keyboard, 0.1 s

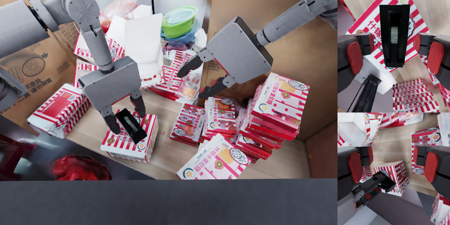R 95 488 495, -50 82 27, 71 57 -40, 106. L -185 598 378, 0 100 0, 80 0 61, 106. Base. Head 0 54. Camera 801, -1 82 58, 100 1 0

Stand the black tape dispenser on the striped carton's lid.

L> r6 x1
